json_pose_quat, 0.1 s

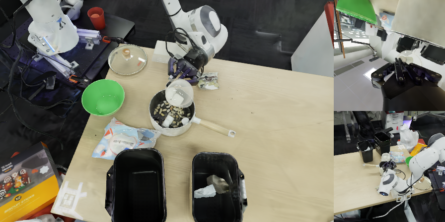R 563 -81 164, -19 -98 12, 94 -21 -27, 8. Camera 728 -449 765, -20 41 -89, 90 43 0
{"arm": {"position": [0.563, -0.081, 0.164], "rotation": [0.392, 0.449, 0.490, -0.636], "gripper": 0.008}}

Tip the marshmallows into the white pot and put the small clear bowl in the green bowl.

{"arm": {"position": [0.558, -0.083, 0.161], "rotation": [0.303, 0.388, 0.573, -0.655], "gripper": 0.000}}
